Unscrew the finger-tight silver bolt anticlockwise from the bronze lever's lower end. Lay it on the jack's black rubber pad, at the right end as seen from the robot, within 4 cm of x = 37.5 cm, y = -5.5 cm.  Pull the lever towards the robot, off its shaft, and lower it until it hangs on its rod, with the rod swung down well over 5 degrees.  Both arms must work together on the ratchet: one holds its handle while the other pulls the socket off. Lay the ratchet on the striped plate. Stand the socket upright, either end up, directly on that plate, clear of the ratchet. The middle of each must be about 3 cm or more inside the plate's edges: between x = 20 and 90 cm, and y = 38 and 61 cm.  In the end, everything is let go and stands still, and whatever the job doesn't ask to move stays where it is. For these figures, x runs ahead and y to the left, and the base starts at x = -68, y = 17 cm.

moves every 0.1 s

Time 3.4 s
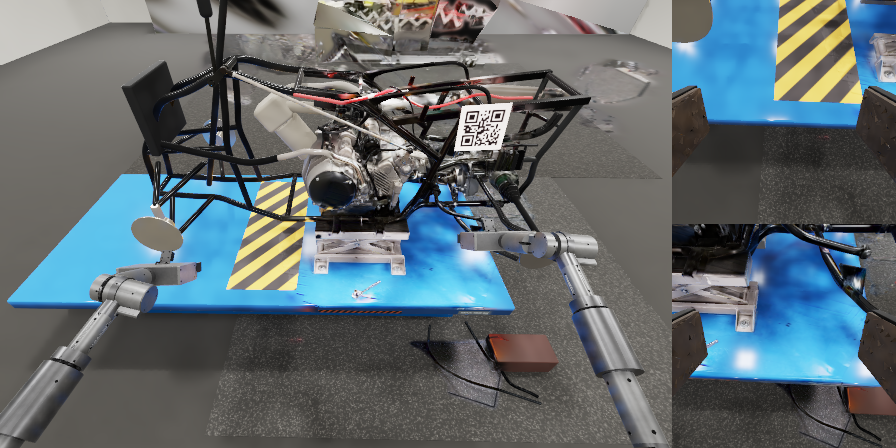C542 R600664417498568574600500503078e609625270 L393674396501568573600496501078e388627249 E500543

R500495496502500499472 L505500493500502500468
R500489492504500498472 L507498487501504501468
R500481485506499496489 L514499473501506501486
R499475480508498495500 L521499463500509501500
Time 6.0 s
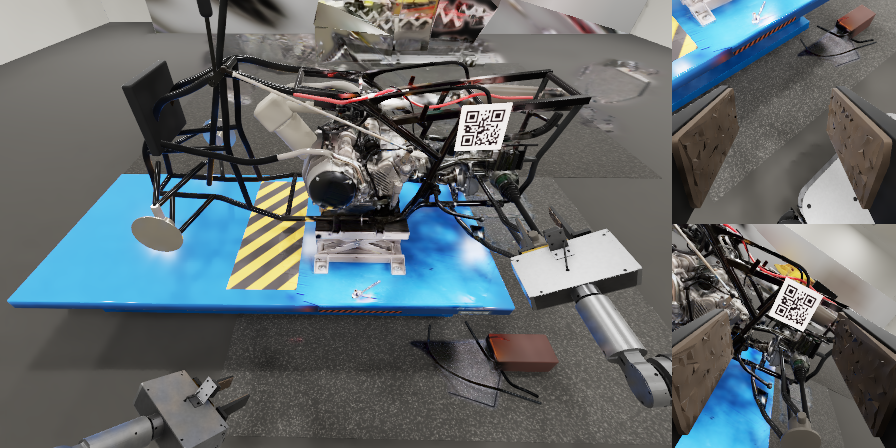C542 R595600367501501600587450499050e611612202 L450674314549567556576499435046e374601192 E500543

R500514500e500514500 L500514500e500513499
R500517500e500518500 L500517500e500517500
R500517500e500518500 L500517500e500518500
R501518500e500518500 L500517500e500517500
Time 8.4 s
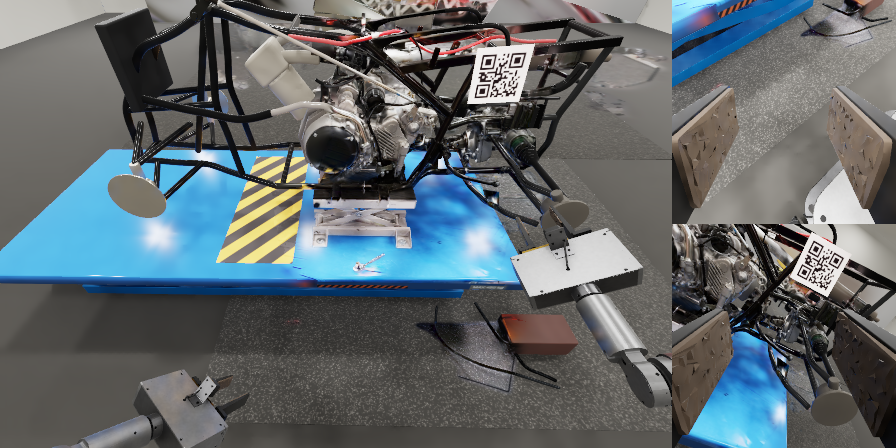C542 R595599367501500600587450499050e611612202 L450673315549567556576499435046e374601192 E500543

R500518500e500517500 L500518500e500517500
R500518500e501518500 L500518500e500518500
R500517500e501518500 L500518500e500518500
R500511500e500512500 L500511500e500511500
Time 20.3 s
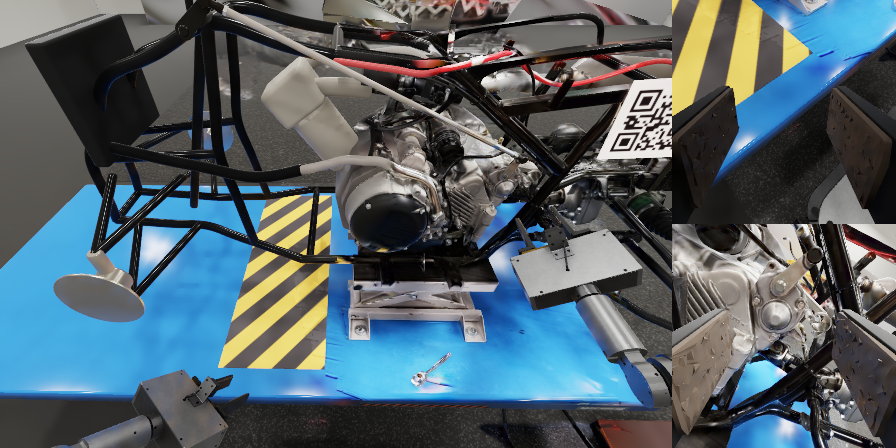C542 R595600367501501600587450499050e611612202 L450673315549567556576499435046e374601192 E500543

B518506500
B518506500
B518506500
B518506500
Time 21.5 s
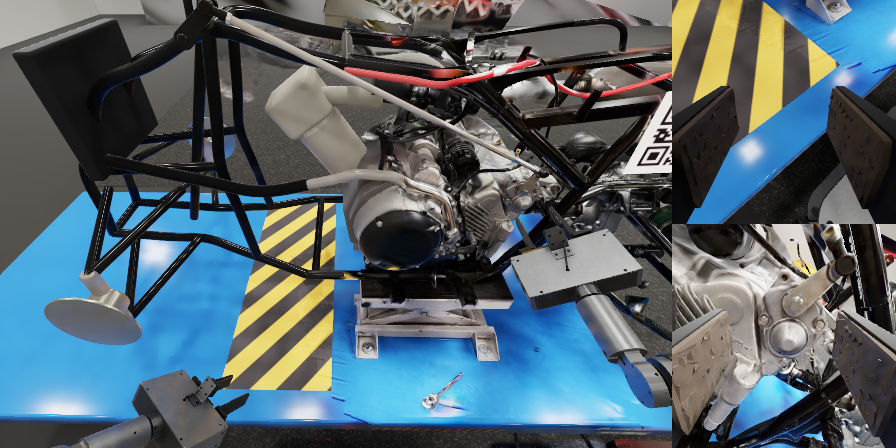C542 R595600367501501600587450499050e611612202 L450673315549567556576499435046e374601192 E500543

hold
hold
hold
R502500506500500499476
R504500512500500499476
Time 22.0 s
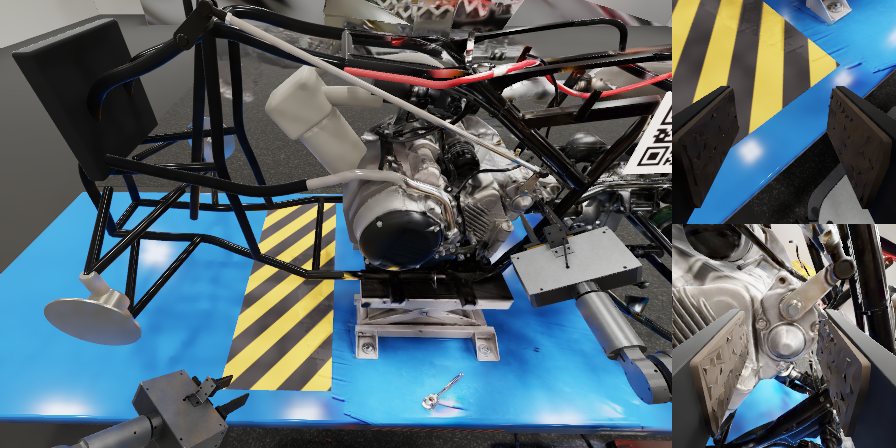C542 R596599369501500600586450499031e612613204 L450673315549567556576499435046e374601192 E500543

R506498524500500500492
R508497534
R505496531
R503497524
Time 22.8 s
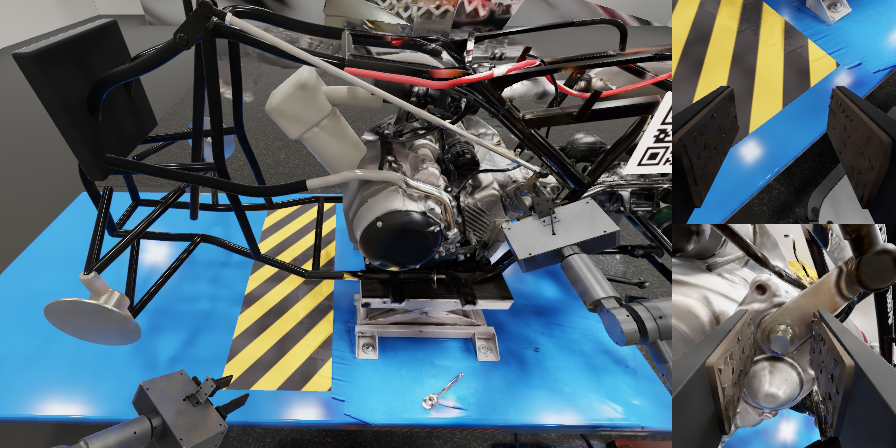C542 R598598386501500600587450499027e618621223 L450673315549567556576499435046e374601192 E500543

hold
hold
R501503501500500500479
R502505503500500500479
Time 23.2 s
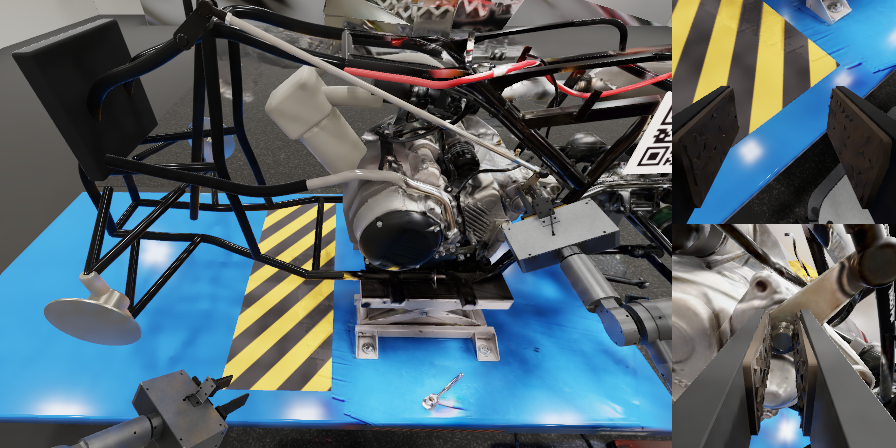C542 R598599386501500600586450499010e618621223 L450673315549567556576499435046e374601192 E500543

R501504502
R501502500
R501502500500500490500
R501502500499500480500
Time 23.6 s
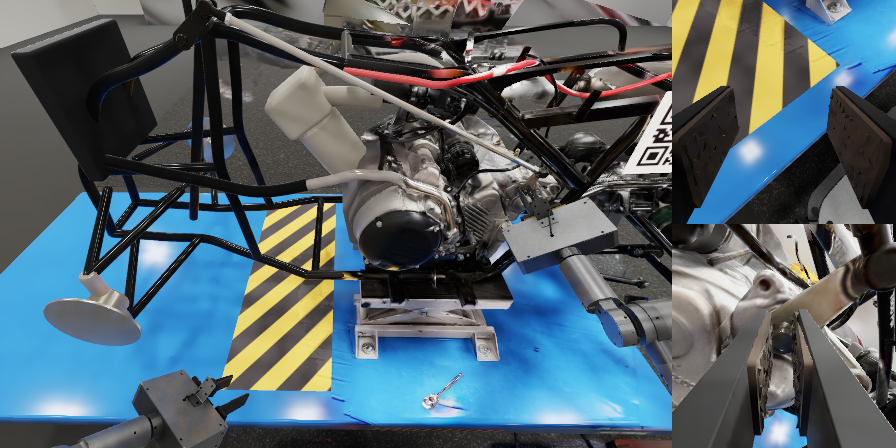C542 R598599386500499600581442499009e620621224 L450673315549567556576499435046e374601192 E500543

R501501500499500463500
R501502500498500449500
R501501500498501445500
R501500500499500445500
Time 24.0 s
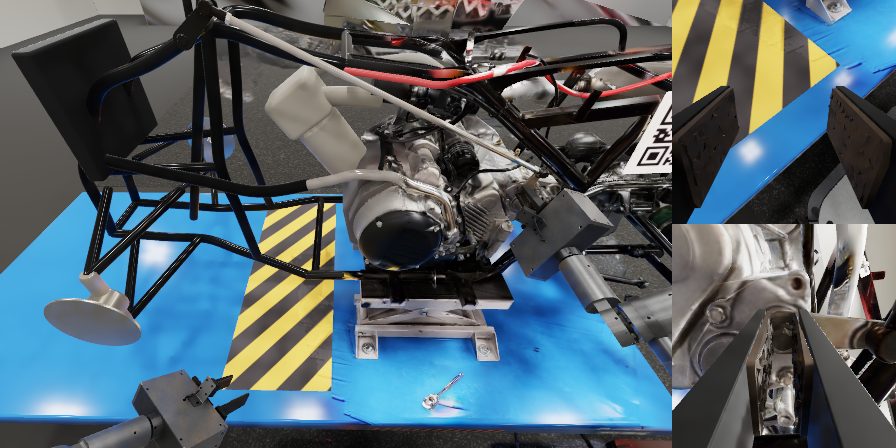C542 R598599386501500600519402500009e633618228 L450673315549567556576499435046e374601192 E500543

R501501499498500446500
R501501498498500446500
R500500498499500447500
R501500498499500446500
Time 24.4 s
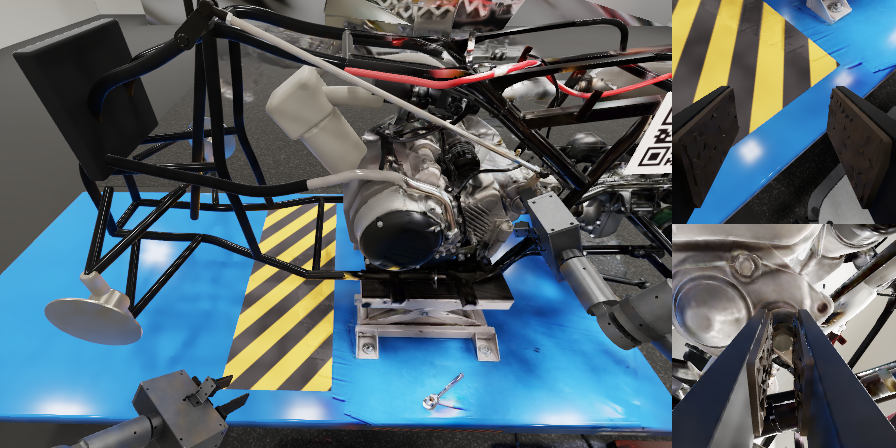C542 R598600385501500600440420500009e652611236 L450673315549567556576499435046e374601192 E500543

R500500498498500448500
R501500498498500450500
R500500497499500457500
R500499496499500463500
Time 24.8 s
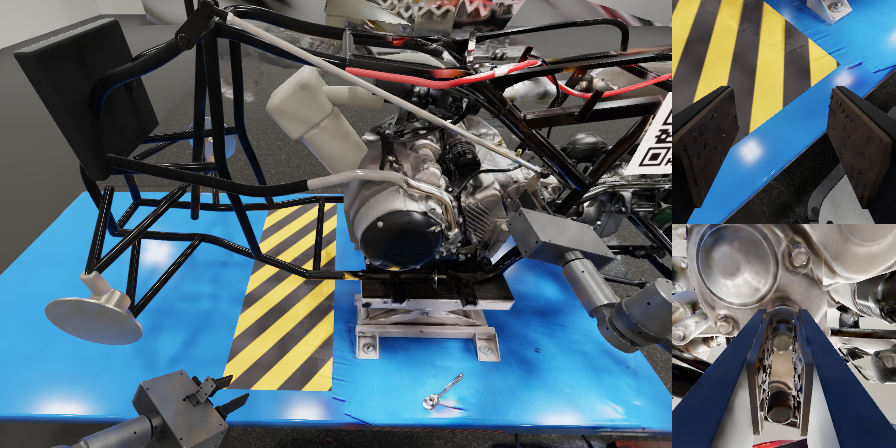C542 R599600384502500600402480501009e665602245 L450673315549567556576499435046e374601192 E500543

R500500496499500474500e516485513
R500500496500500485500
R500500498500500493500
hold
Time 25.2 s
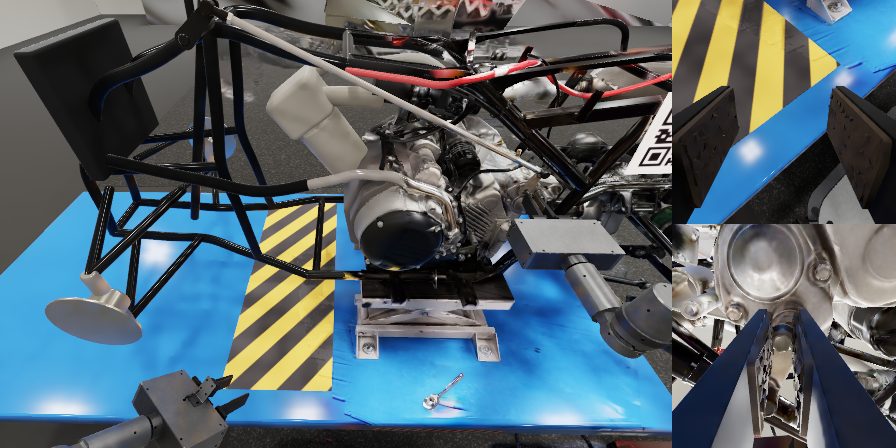C542 R600601382502500600400501502009e669598248 L450673315549567556576499435046e374601192 E500543

hold
hold
R500500493
R499500486
R498509475
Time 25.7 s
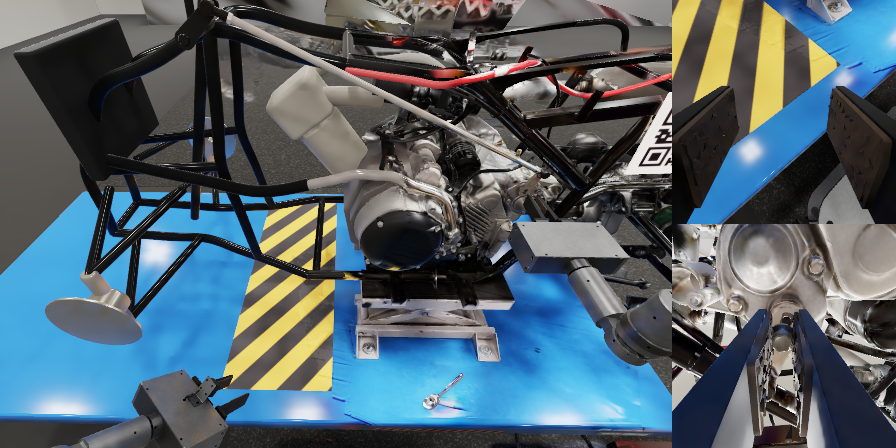C542 R599601378502500600400501502009e669598245 L450673315549567556576499435046e374601192 E500543

R498517467498500500500
R500538480495500500500
R502556495493500500500
R503562502492500500500
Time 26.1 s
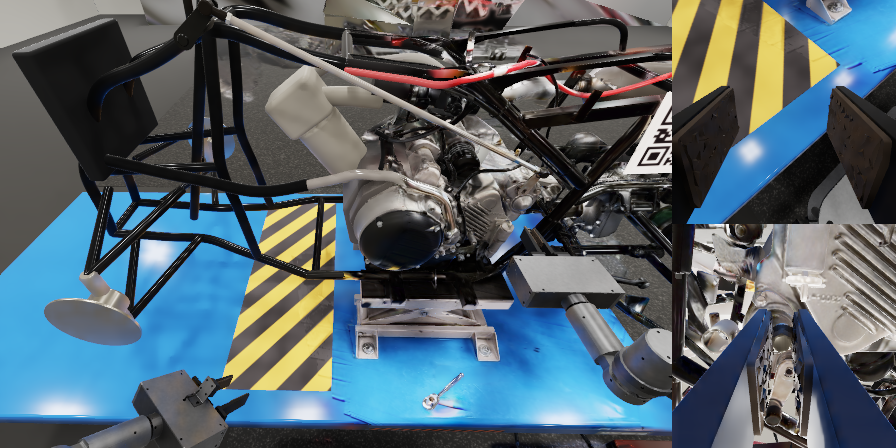C542 R600618371502508600400501502009e668598238 L450673315549567556576499435046e374601192 E500543

R502562504492500500500
R502562505492500500500
R501560505493500500500
R501556506495500500500
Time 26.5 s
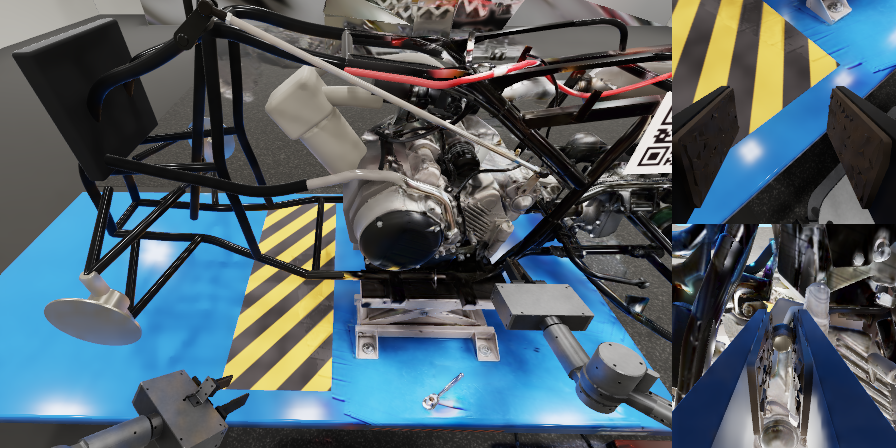C542 R601645373502519598400501502009e663603239 L450673315549567556576499435046e374601192 E500543

R501552507496500500500
R499542507
R499534507
R500523504
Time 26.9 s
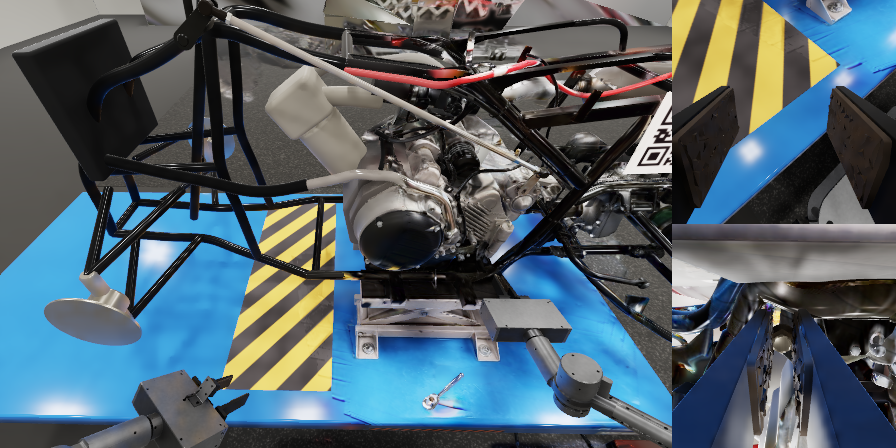C542 R602662376502521598400501502009e658608242 L450673315549567556576499435046e374601192 E500543

R500513501
R499505500
hold
hold
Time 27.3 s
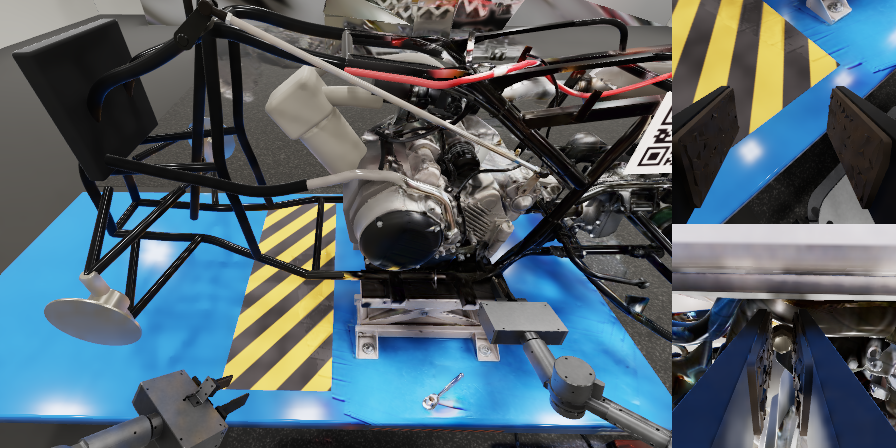C542 R601664376502521598400501502009e657609242 L450673315549567556576499435046e374601192 E500543

hold
R500501500500500500530
R500500500500500500530
R500500500500500500513
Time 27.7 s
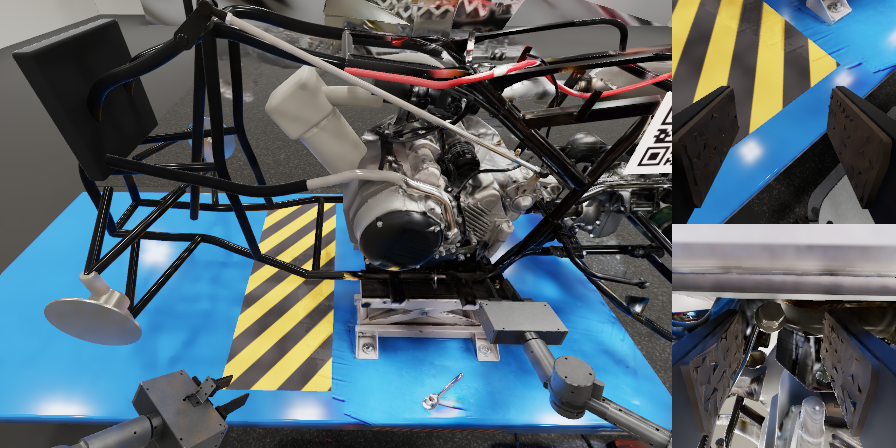C542 R601664376502521598400501502038e657609242 L450673315549567556576499435046e374601192 E500543

hold
hold
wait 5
R500494498
R500486497
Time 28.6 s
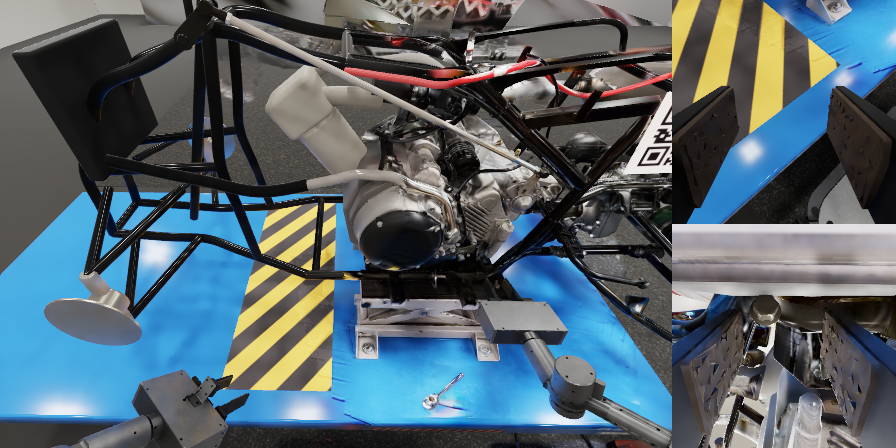C542 R600662376502521598400501502038e658608242 L450673315549567556576499435046e374601192 E500543

R500469495501500501500
R500455492502500502500
R500445495504500505500
R500438500505501508500
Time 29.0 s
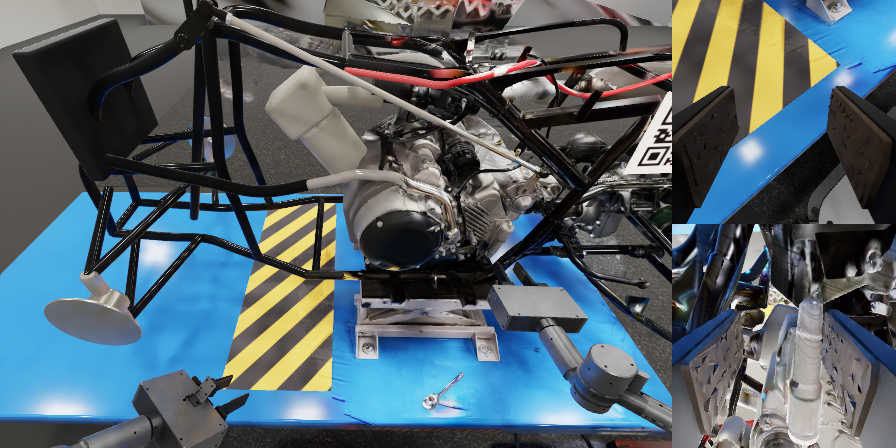C542 R600641374501517599400495502038e663603239 L450673315549567556576499435046e374601192 E500543

R500436501506501509500
R499435502507501510500
R499437502507501509500
R500436502507501509500
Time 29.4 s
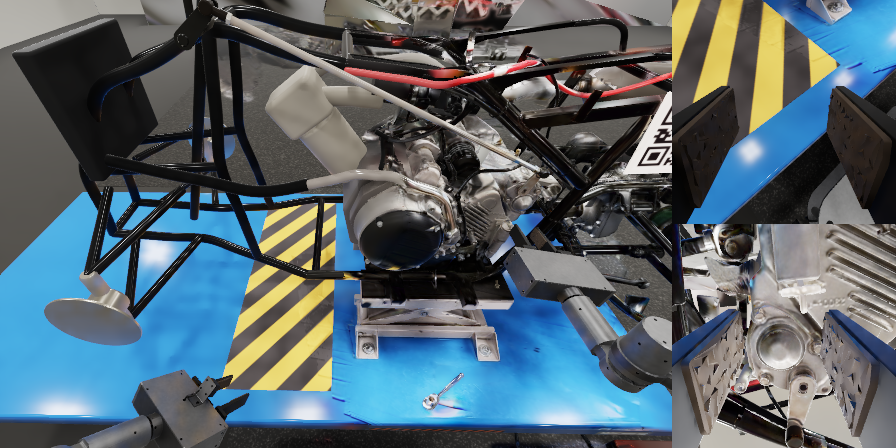C542 R600613375501507600402481503038e667599239 L450673315549567556576499435046e374601192 E500543

R501440503507501509500
R500442505506500509500
R500462513504500505500
R500480521502500502500
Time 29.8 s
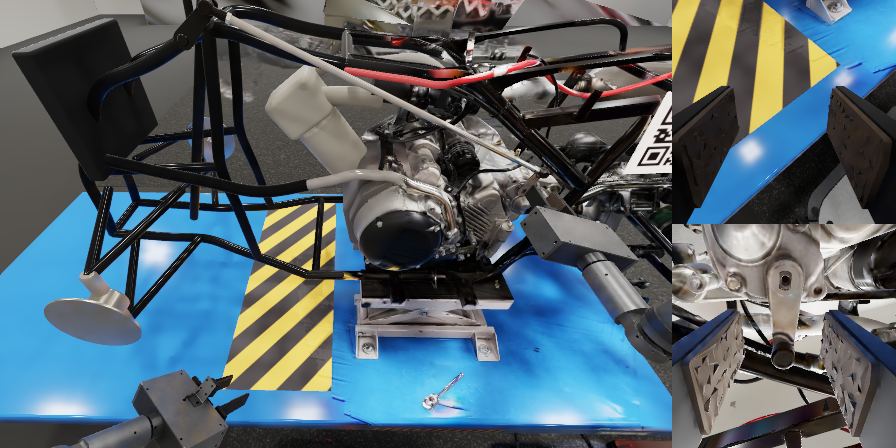C542 R600594379501501600404471501038e669597244 L450673315549567556576499435046e374601192 E500543

R500492520
R500498517
R500500515
R500500512
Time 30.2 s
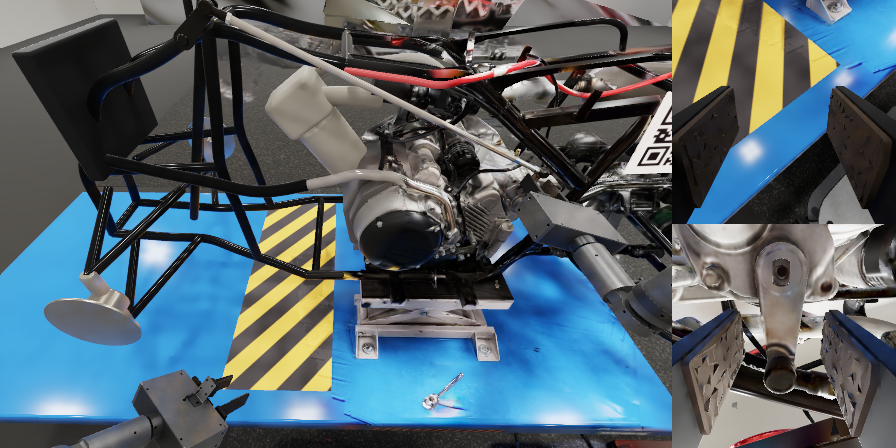C542 R600593386502500600405470502038e668598250 L450673315549567556576499435046e374601192 E500543

R499499507
hold
hold
hold
hold
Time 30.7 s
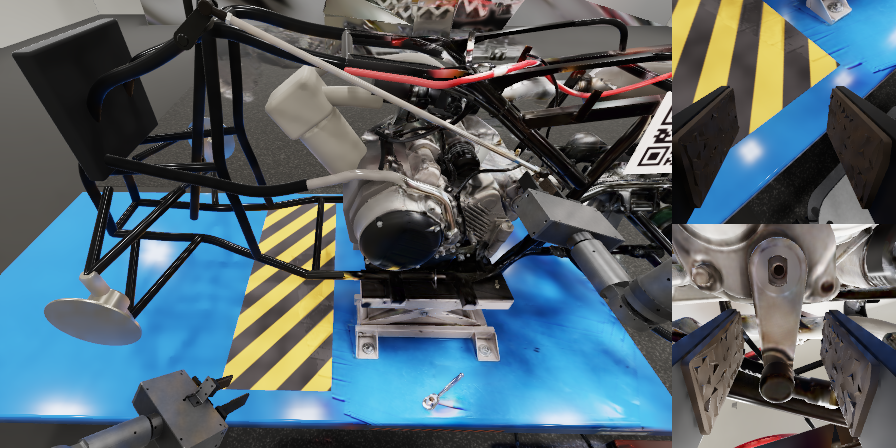C542 R600592387501500600405470501038e668599252 L450673315549567556576499435046e374601192 E500543

R501501502500500500462
R501502505500500500462
R500501503500500500479
R499501501500500500480
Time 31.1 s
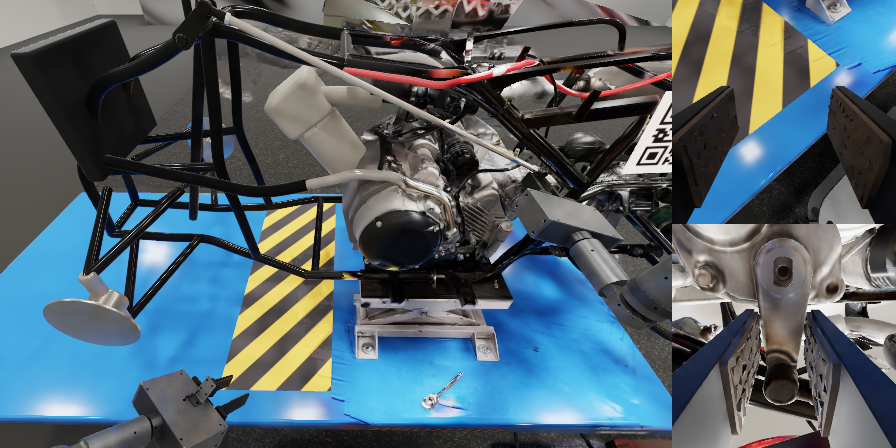C542 R600593388501500600405470501021e668599252 L450673315549567556576499435046e374601192 E500543

R500501496500501500480
R501501492
R501501489499502500490
R502501487
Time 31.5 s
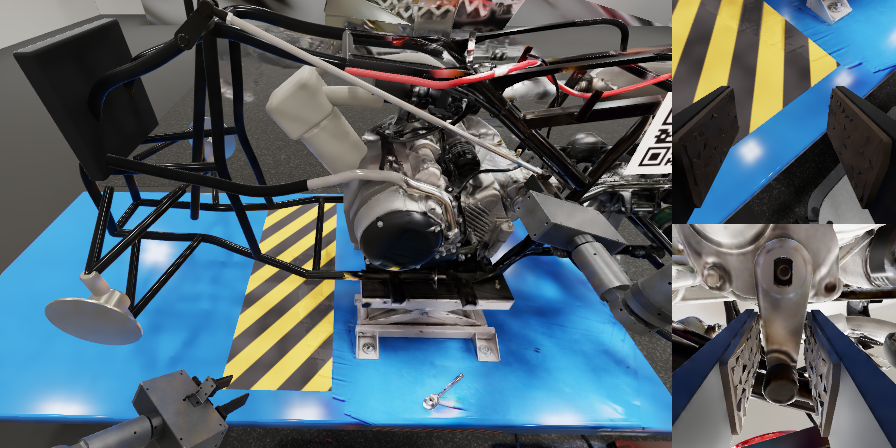C542 R601593385504501600405470504021e667599250 L450673315549567556576499435046e374601192 E500543

R497509482498503499490
R493517479498504498490
R485530487498501495490
R480539497498499492490
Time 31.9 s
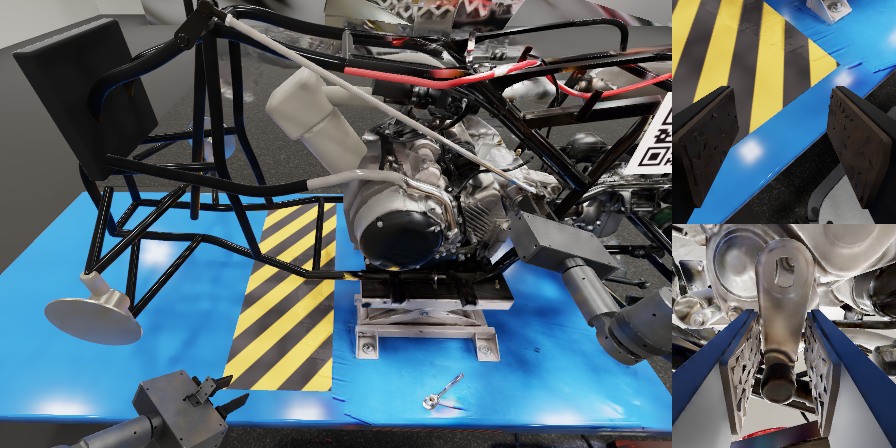C542 R596602379506503600404472507021e663604246 L450673315549567556576499435046e374601192 E500543

R477540500498499491490
R475539500499500491490
R474538500499499492490
R472538500498499492490
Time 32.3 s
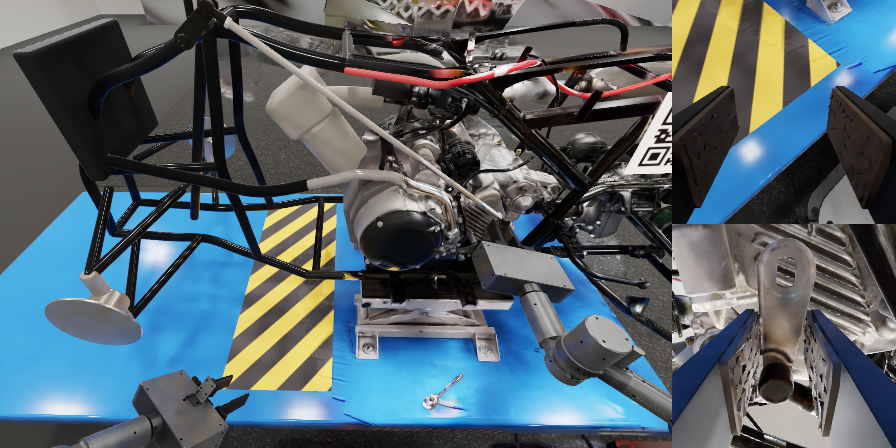C542 R586618379505504600402481506021e654612246 L450673315549567556576499435046e374601192 E500543

R478529501499499494490
R483521500500500497490
R488513500
R493508500499500499490
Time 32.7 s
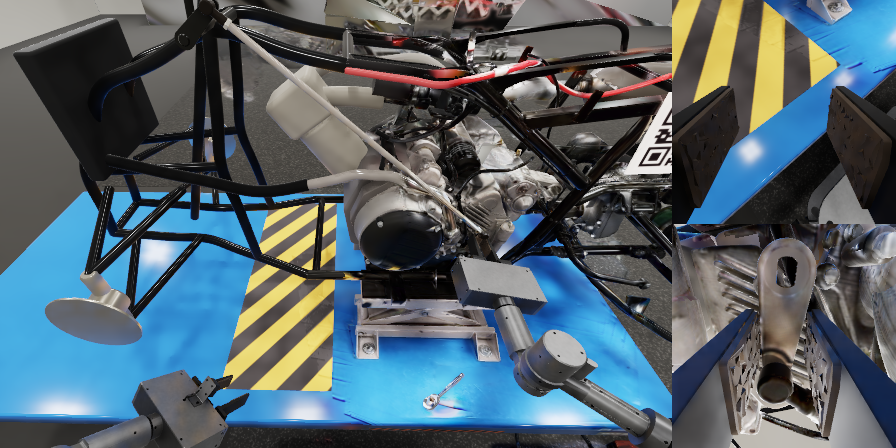C542 R579627378505505600402483506021e648616248 L450673315549567556576499435046e374601192 E500543

R497504500
hold
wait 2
R500500500500500498515
R500500500500500498515
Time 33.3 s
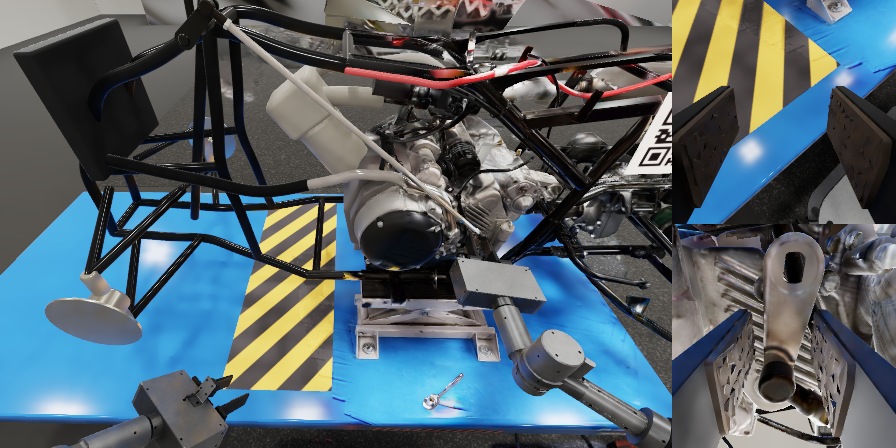C542 R579627379506505600401487506032e647616248 L450673315549567556576499435046e374601192 E500543

R500501500500500501508
hold
hold
hold
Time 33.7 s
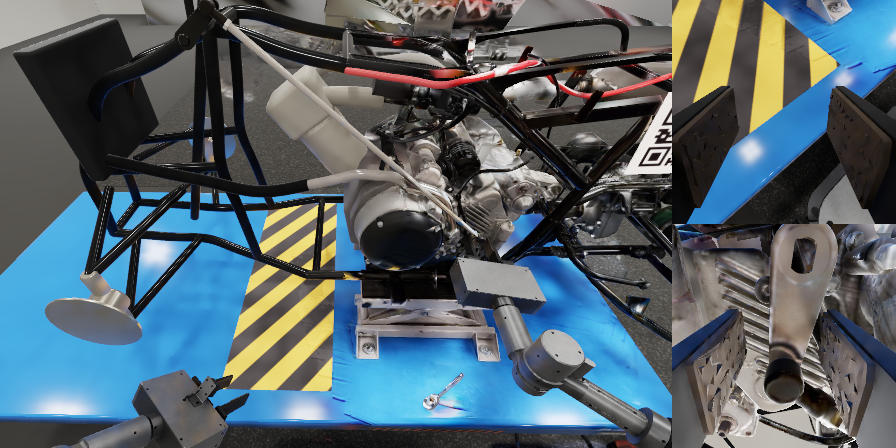C542 R579627379506505600401486506036e647616247 L450673315549567556576499435046e374601192 E500543

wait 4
R500500493
R499500486
R498501469
R497502455498500501500
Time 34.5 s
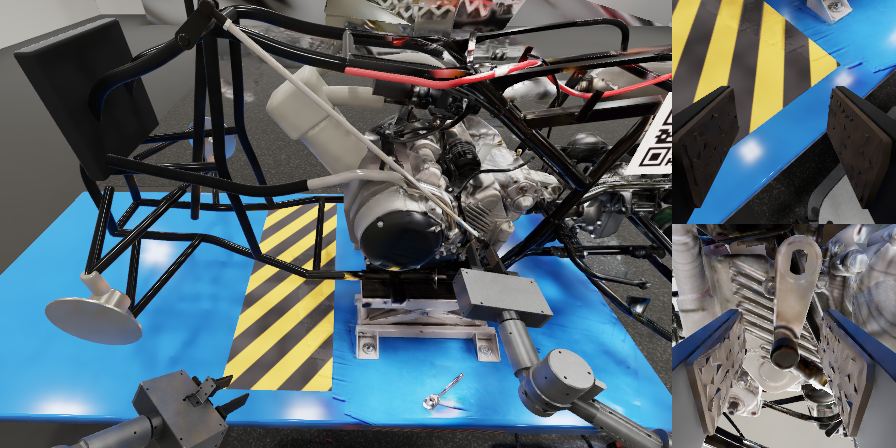C542 R578628369506505600401485506036e648615241 L450673315549567556576499435046e374601192 E500543

R495520456486503507500 L509503500500501499500
R495535462476506512500 L518504500500503499500
R494541472473508515500 L532507502501507499500
R494542481472508515500 L544510503501509499500
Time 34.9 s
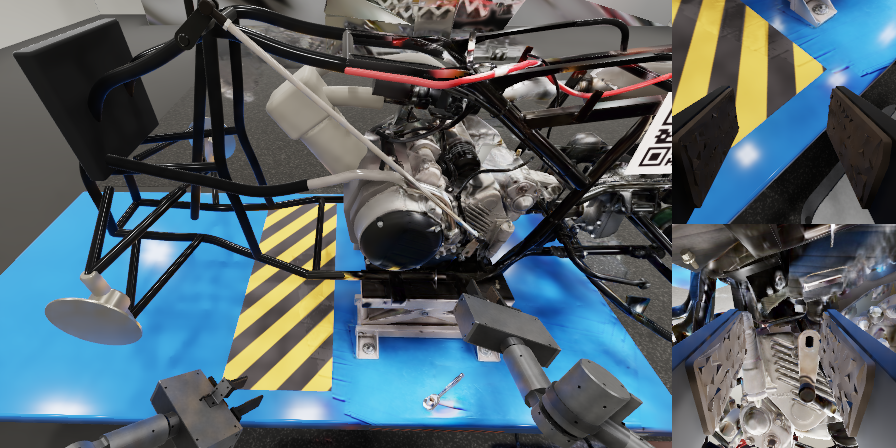C542 R577642354511541591406475523036e642616231 L459676315553566553571498430046e376606197 E500543

R494541484472507516500 L556511504501511498500
R494542483472508516500 L563512505502512498500
R493541483472508515500 L565512505502512498500
R492540484472507515500 L566512505501513498500
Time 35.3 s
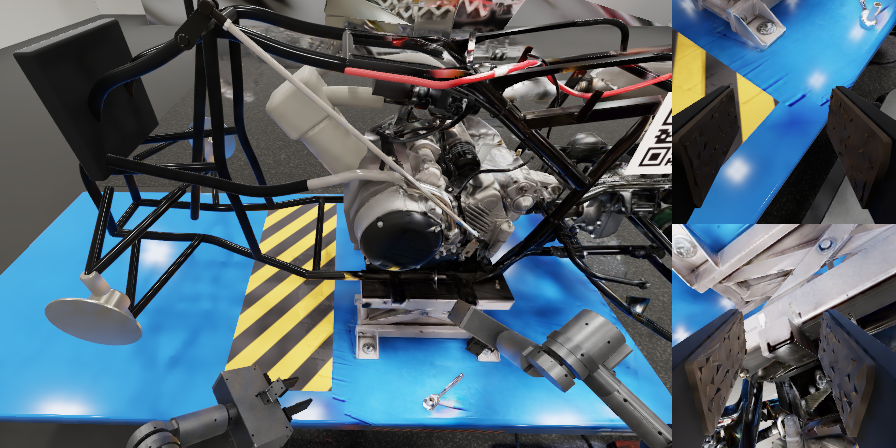C542 R575660346507577564416470546036e633621235 L486682316564564543558498418046e382617213 E500543

R493540484472507515500 L565512505501513498500
R493540483471508516500 L565511506502513498500
R493540484472508516500 L566511505502513498500
R492539484472508515500 L566511505502513498500
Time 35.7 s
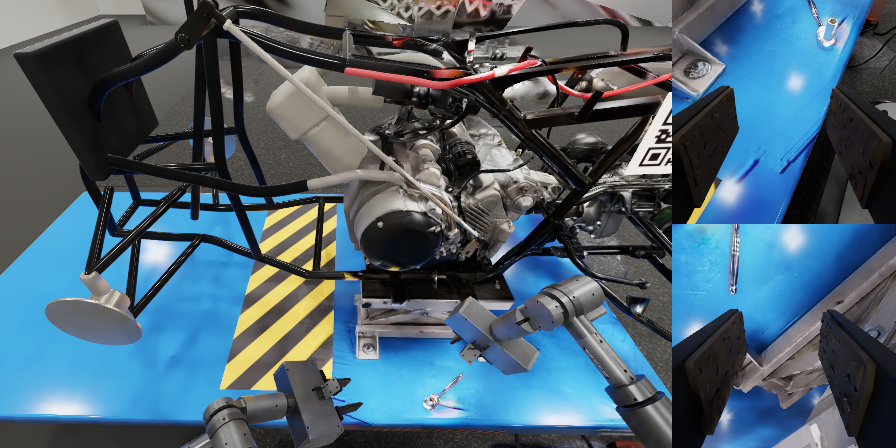C542 R572678338493597524429478567036e624625244 L513688318572562531541498409046e391625235 E500543

R492539484472507515500e488505529 L566511505502513498500
R491538485472507516500e490503530 L566511505502513498500
R494534487475507513500 L558510505501511498500
R494528488479506511500 L552507504501510498500e528494558
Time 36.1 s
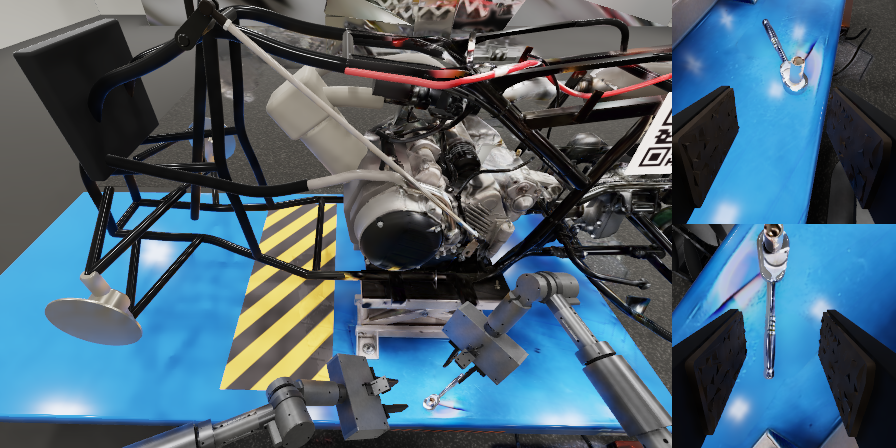C542 R570694331473596487440494580036e619626255 L539694319578559518524498403046e403626258 E500543

R495521491485504508500 L538505503501508499500e521492546
R497513495490503506500 L525502504502505499500
R499507498495501503500 L513500502
L503500501
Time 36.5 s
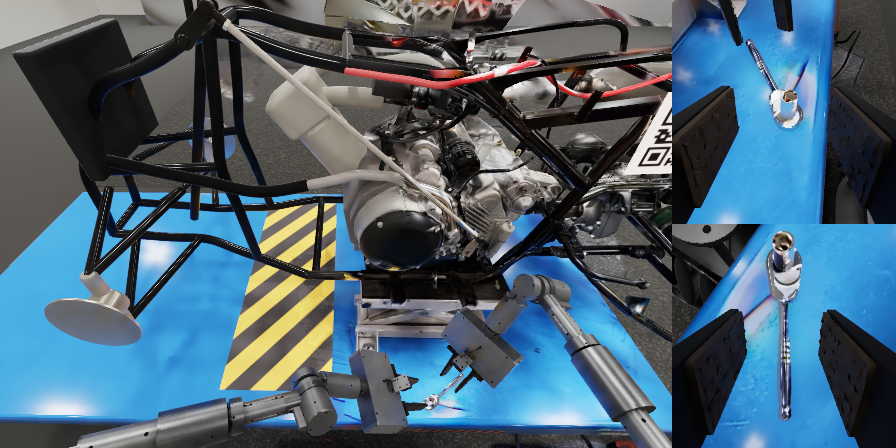C542 R569699329466591476444501583036e617626260 L548695321580558514518499402046e409624270 E500543

hold
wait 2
R499505499500500500494 L504504500
R500510499500500500494 L508508500
R500519499 L516515500
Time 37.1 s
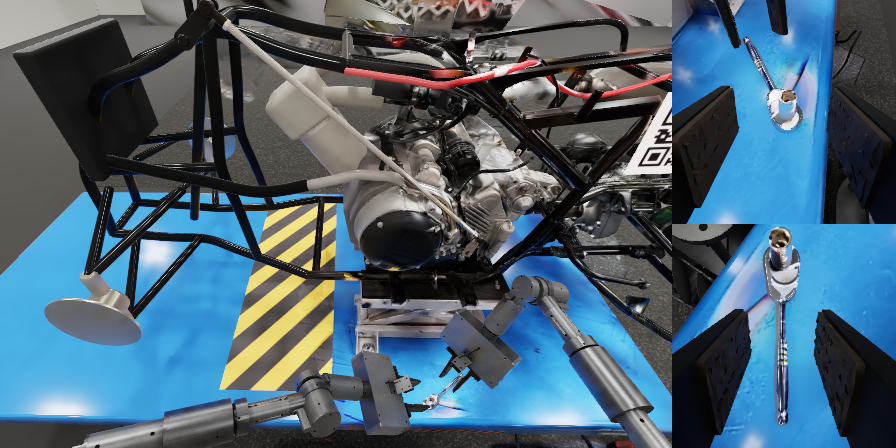C542 R568702329466591476443501582031e616626260 L550698320580558514518499402046e412623271 E500543

R500526499 L522520501
R500522499 L520516501
R500517500 L515513501
R500512500 L511510502e514491518
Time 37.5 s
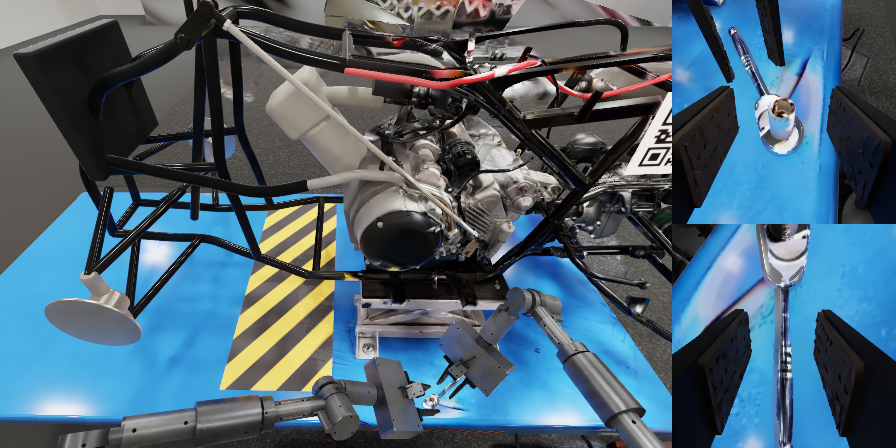C542 R569711329466591476443501582031e615626260 L558705321580558514518499402046e421620276 E500543

R500508500 L507509502e511491517
R500504500 L504504500
hold
hold
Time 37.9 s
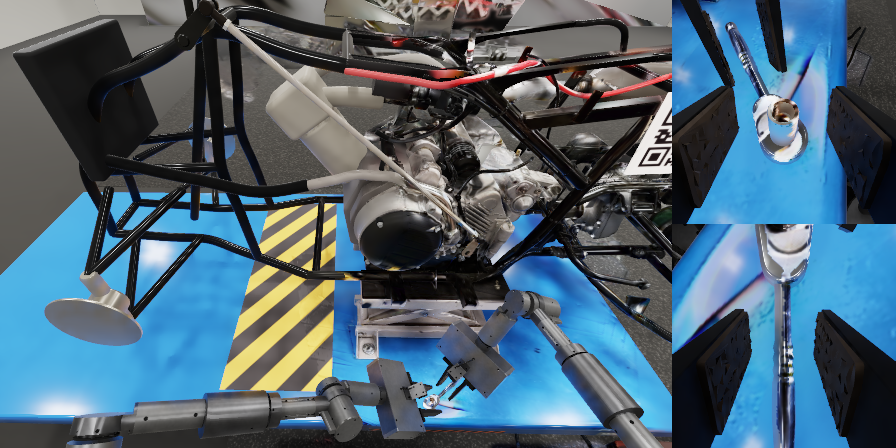C542 R569712329466591476443501582031e615626260 L559707321580558514518499402046e424618280 E500543

hold
R500501501500500500469 L501499500500500500460
R500501501500500500469 L501499501500500500460
R500500500500499500488 L501500500500500500473
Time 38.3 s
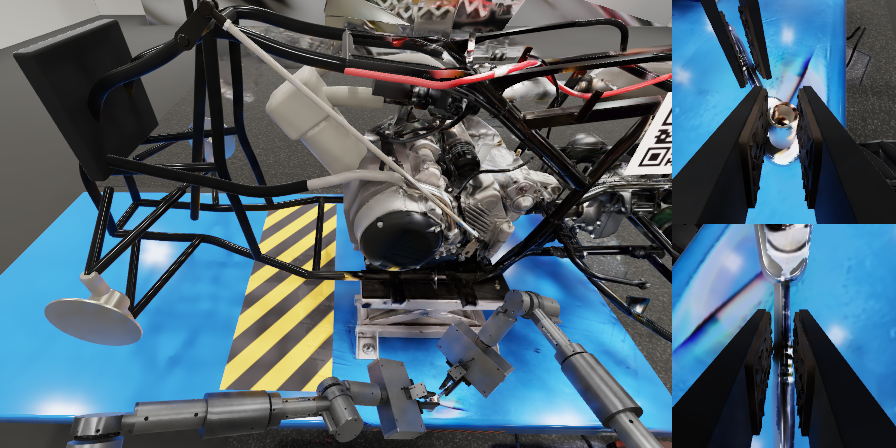C542 R569712329466591476443501582010e615626261 L559707321580558514518499402014e424618280 E500543

R500500500500500500491 L501500500500500500487
R500500500500500500491 L500500500500500500487
R500501500500500500491 L500500500500500500487
L500496500
L500492500
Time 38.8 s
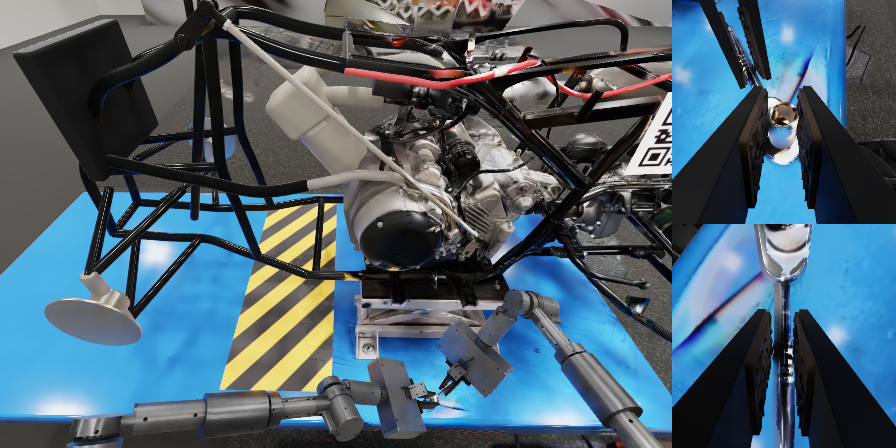C542 R568712329466591476443500582010e615626261 L559706321580559514517500402014e423619279 E500543

L500487500
L500482500
L500481501e491503499
R501502501 L501481500e491501502
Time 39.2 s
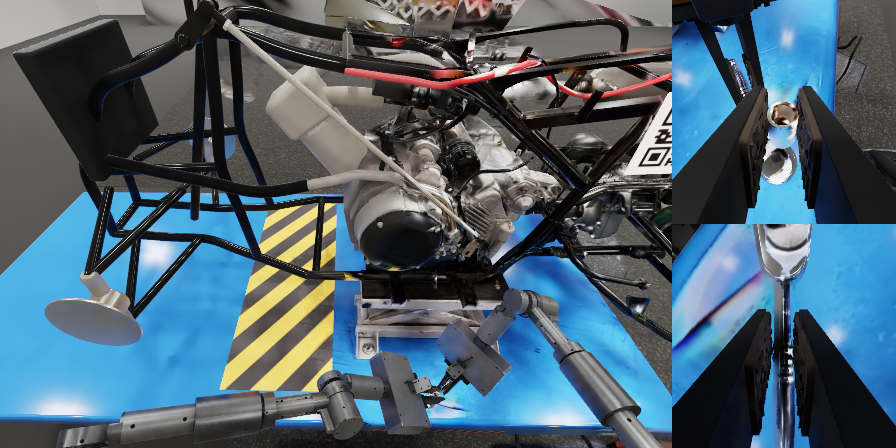C542 R568712329466591476443500582010e615626261 L560697321580558514518499402014e420620277 E500543

L500491500
hold
hold
hold
R500495499 L492500502500499500490
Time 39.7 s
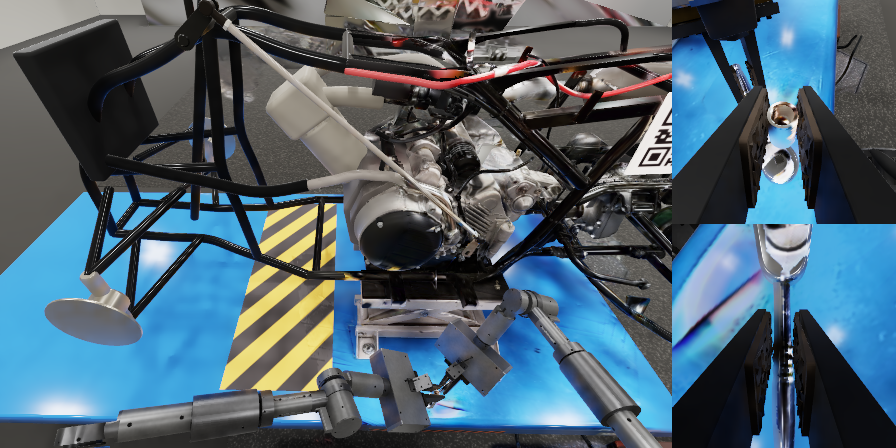C542 R568712329466591476443500582010e615626261 L559696321580558514517500402014e418621277 E500543

R500490500 L483501504500497500490
R497479500 L471502507500495500490
R492469501500501500491 L462503509499494500490
R473479505500506500491 L451504512499492501490
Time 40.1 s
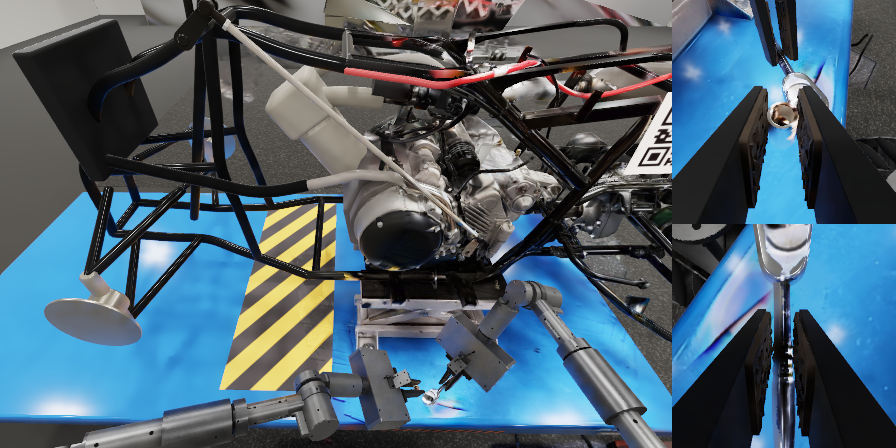C542 R565703329466591476445501584010e614627260 L546696325579558520525500403014e408624269 E500543

R455490508500511500491 L443503514500490501490
R447496508500512501491 L439504514500490500490
R445499509500512501491 L438505514499490500490e459502473
R445499509500512500491 L438506515499490501490
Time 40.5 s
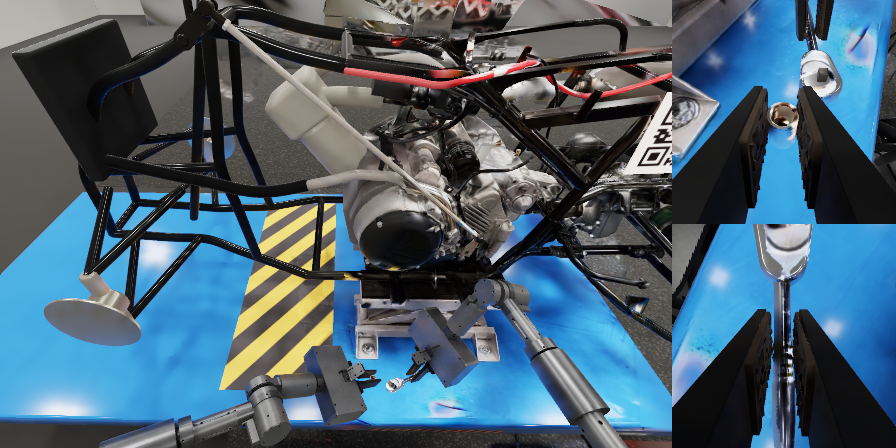C542 R544702333463591483462501592010e602627260 L521697331575558531539499408014e392626257 E500543

R446499509501511500491 L439505515500490501490
R445499509501511501491 L440504514500490500490
R444499508500512501491 L439504514500490500490
R445499509500512501491 L439504514500490500490
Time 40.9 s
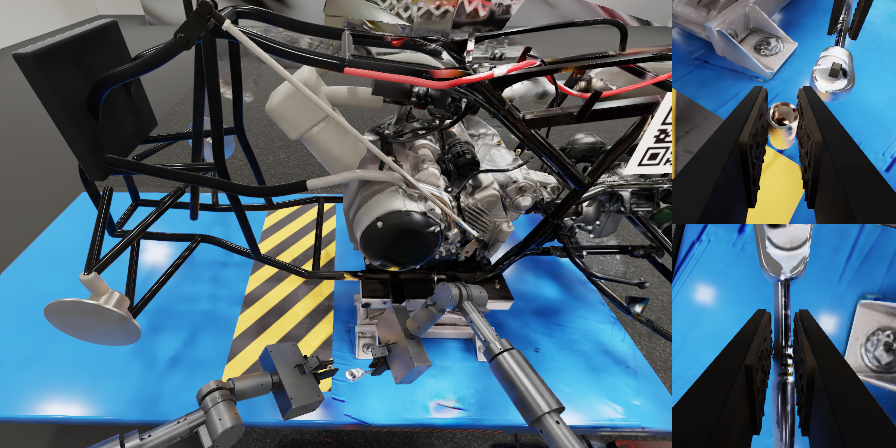C542 R521702337460591491480501598010e589627261 L495698337570558542552500415014e379624246 E500543

R446499509500512500491 L440503514499490500490
R445499509500512500491e477495510 L440503513499490501490
R445499509501511501491e480494513 L440503514500490501490
R446499509501511500491 L440504514500490500490
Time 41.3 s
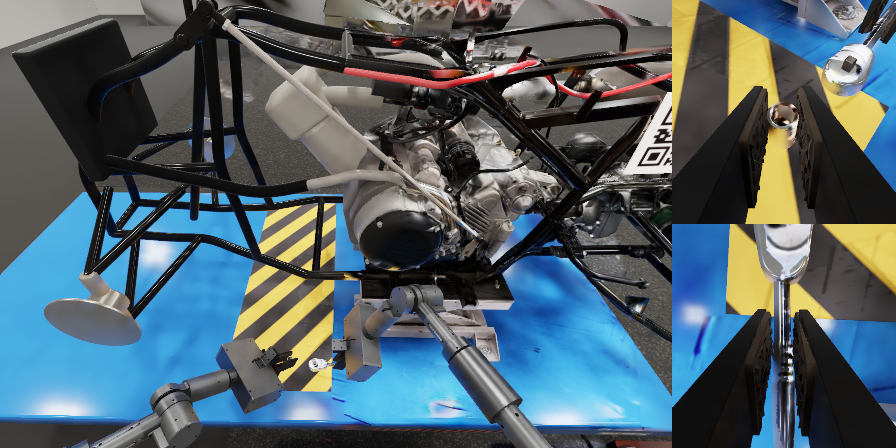C542 R498702341459591500499500600010e578624264 L470699343562559552565499424014e369620238 E500543

R447500508500511500491 L440503514500490500490
R458509506500508501491 L448510512500491500490
R471519504500505501491e494495518 L456517510500493500490
R486521503e503498517 L476522506500496500490
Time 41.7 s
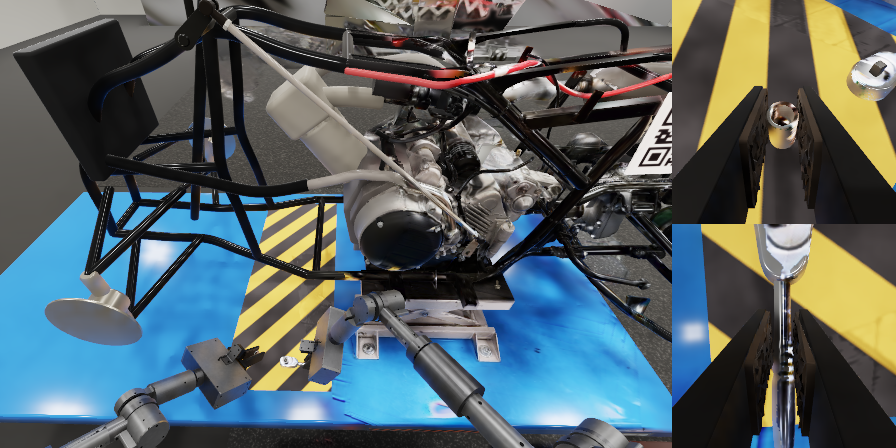C542 R481707342458591504510501599010e570621270 L449704348556558559573499432013e363617235 E500543

R499521502 L493526502
R500514501 L500519500
R500508500 L501510500
R500503500 L501504500
